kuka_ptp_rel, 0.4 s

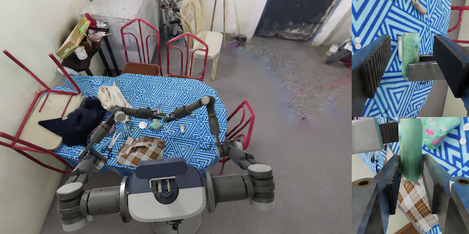R joints -57 92 86 -80 52 101 21, 524 -8 147, -1 76 -64, 0 -64 -76, 21. L joints -126 -80 136 -96 -57 68 -56, 554 22 161, 14 -76 -63, 1 -64 77, 42. Camera -100 -40 1322, 48 -3 -88, -9 -100 -2

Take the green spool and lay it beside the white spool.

R: GRIP(16.6)
L: PTP_REL {A1 -1.88, A2 8.21, A3 -5.63, A4 -8.16, A5 -7.94, A6 5.88, A7 -1.32}
L: GRIP(44.2)
